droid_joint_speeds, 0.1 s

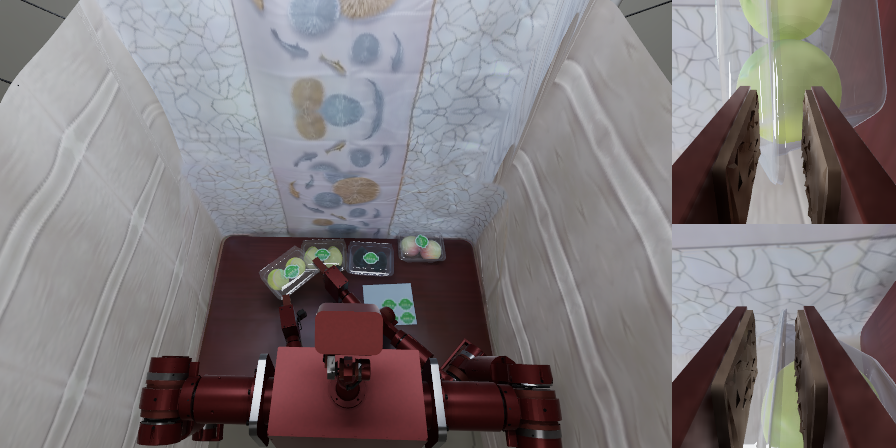R joints -70 98 44 -68 34 -11 61, 487 108 167, 76 65 4, 3 2 -100, 12. L joints 70 87 -2 -100 66 105 4, 347 199 172, 95 24 -21, -20 -6 -98, 13. Camera -130 0 1373, 54 3 -84, 3 -100 -2

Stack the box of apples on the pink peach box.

[-0.16, 0.00, 0.20, -0.18, 0.00, 0.06, -0.16, 0.90, -0.11, 0.05, -0.03, 0.02, -0.10, -0.10, 0.05, 0.88]
